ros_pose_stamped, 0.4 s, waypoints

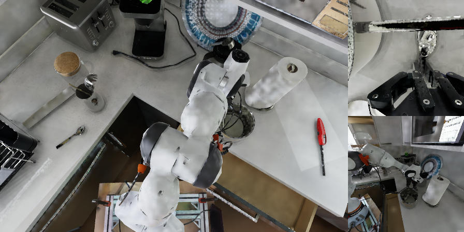R 550 -326 13, -2 2 -100, 75 66 0, 16. Camera 85 -85 1015, 34 0 -94, -1 -100 0
pose: {position: {x: 0.5503, y: -0.3264, z: 0.0132}, orientation: {x: -0.410, y: -0.912, z: -0.004, w: 0.011}}
gripper: {position: 0.0165}

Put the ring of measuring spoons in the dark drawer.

pose: {position: {x: 0.5623, y: -0.3338, z: 0.0561}, orientation: {x: -0.612, y: -0.791, z: -0.003, w: 0.004}}
gripper: {position: 0.0000}
